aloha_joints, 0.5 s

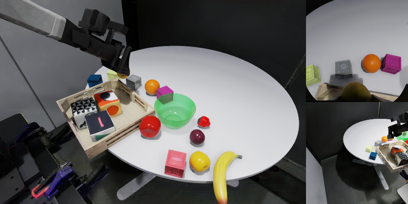R joints 7 102 63 -1 3 4, 461 51 151, 78 4 -63, 4 -100 -1, 53. Camera 126 -430 484, 55 52 -65, 68 -73 0
[0.125, 1.774, 1.102, -0.010, 0.058, 0.065, 0.71]

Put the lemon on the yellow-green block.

[0.273, 1.953, 1.364, -0.142, 0.015, 0.014, 0.63]
